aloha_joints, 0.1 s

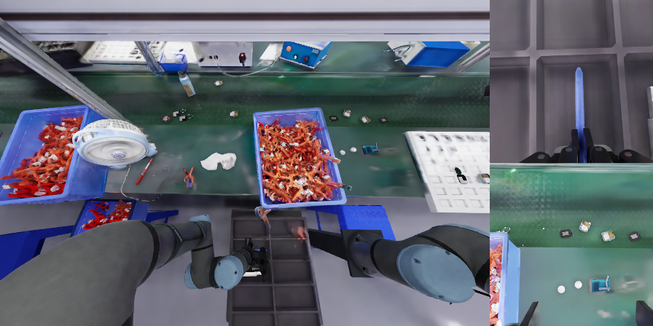R joints -72 -53 -112 -78 81 15, 371 -537 437, 49 -1 -87, 1 -100 2, 88. L joints -166 -134 -133 13 87 12, -31 -31 -141, 1 -28 -96, -100 -1 0, 8. Camera 117 2 648, 37 1 -93, 2 -100 -1
[-2.903, -2.345, -2.320, 0.227, 1.511, 0.215, 0.09, -1.253, -0.920, -1.949, -1.355, 1.410, 0.256, 1.00]

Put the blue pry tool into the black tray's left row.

[-2.901, -2.402, -2.324, 0.286, 1.510, 0.217, 0.00, -1.253, -0.920, -1.949, -1.355, 1.410, 0.256, 1.00]
